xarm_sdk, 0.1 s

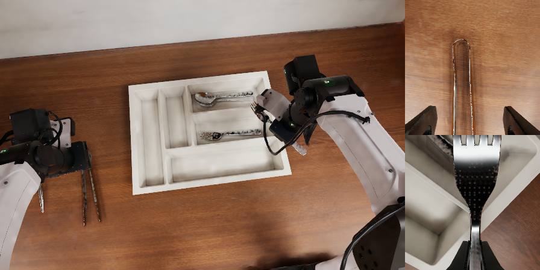R 368 -230 117, 9 0 -100, 65 -75 5, 10. L 359 309 87, 26 3 -97, 13 -99 0, 53. Camera 162 9 756, 32 -5 -95, -11 -99 1
right.set_servo_cartesian([367.9, -229.6, 116.6, 176.9, -3.9, 41.1])
right.set_gripper_position(86)
left.set_servo_cartesian([359.2, 308.9, 87.5, 179.8, -14.9, 7.4])
left.set_gripper_position(479)

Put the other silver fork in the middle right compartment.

right.set_servo_cartesian([416.4, -151.3, 105.5, 177.2, -1.2, 74.6])
right.set_gripper_position(0)
left.set_servo_cartesian([362.0, 314.6, 88.6, 180.4, -15.0, 8.5])
left.set_gripper_position(476)
